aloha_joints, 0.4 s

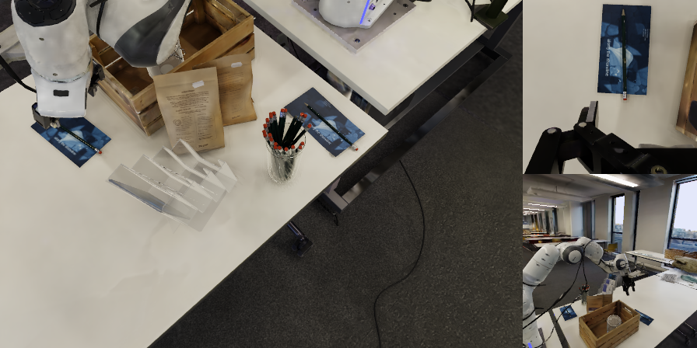R joints -3 39 4 -84 -29 126 -85, 741 -72 175, 11 -36 -93, -97 -23 -2, 87. Camera 789 527 827, -31 -34 -89, -74 67 1
[-0.057, 0.675, 0.078, -1.466, -0.513, 2.192, -1.490, 1.00]

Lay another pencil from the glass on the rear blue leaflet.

[-0.076, 0.672, 0.097, -1.469, -0.480, 2.176, -1.538, 1.00]
